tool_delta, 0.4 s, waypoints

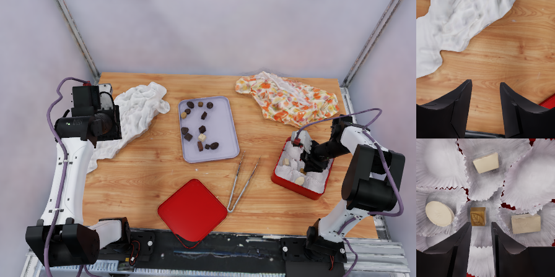R 347 929 441, -51 85 13, 32 5 95, 24. L -303 736 468, -5 77 63, 100 0 8, 32. Camera 976, -1 86 52, 100 1 0

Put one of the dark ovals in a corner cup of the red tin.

R571504463493499486520 L500500500500500500499
